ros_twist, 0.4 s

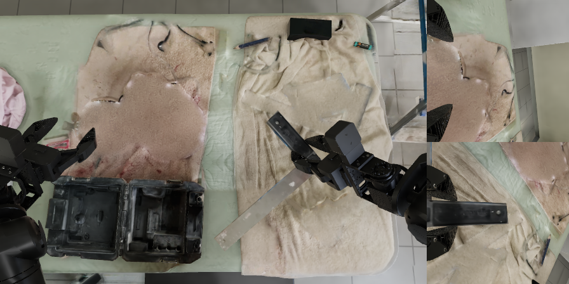R 418 -207 98, 42 36 -83, 64 -77 0, 40. L 477 340 143, 77 -23 -60, -27 -96 2, 92. Camera 302 -2 853, 17 2 -98, 0 -100 -2

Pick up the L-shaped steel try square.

right_twist: {linear: {x: -0.082, y: -0.112, z: -0.018}, angular: {x: 0.00, y: 0.00, z: 0.63}}
right_gripper: {position: 0.000}
left_twist: {linear: {x: 0.000, y: 0.000, z: 0.000}, angular: {x: 0.00, y: 0.00, z: 0.00}}
left_gripper: {position: 0.092}
